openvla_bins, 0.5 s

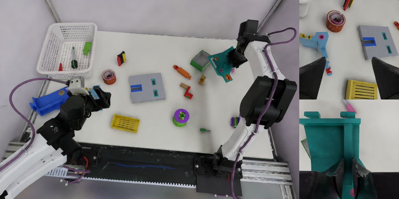R 391 -173 871, 35 4 94, 42 89 -19, 14. L -212 -18 772, 16 -68 72, 94 -11 -32, 85. Camera 829, 1 -46 -89

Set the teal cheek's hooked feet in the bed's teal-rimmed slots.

74 121 107 122 84 144 0 128 128 128 128 128 128 255
